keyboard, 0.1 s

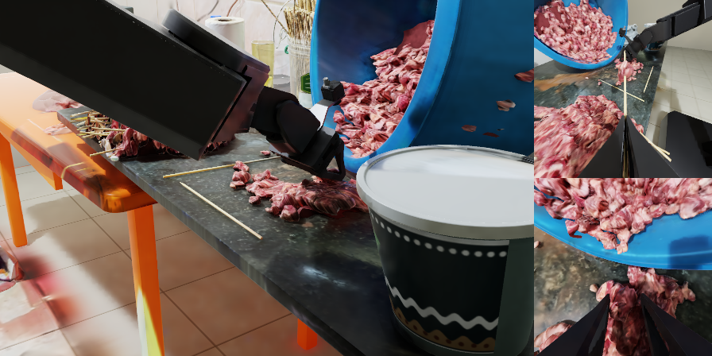R 100 345 873, 55 71 44, 63 -1 -78, 42. L -257 253 1077, 81 35 -48, -51 0 -86, 3. Camera 389, 0 38 92, 100 0 0

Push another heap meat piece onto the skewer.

R> x36 L> x3
